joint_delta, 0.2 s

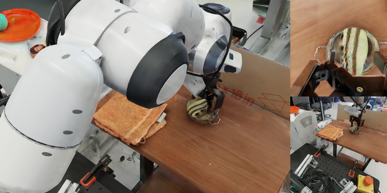R joints -9 37 12 -102 -14 139 30, 655 26 42, -2 -1 -100, 32 95 -2, 72. Camera -40 -326 890, 53 44 -73, 64 -77 0

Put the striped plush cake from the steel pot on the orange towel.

R492492503476497530486461
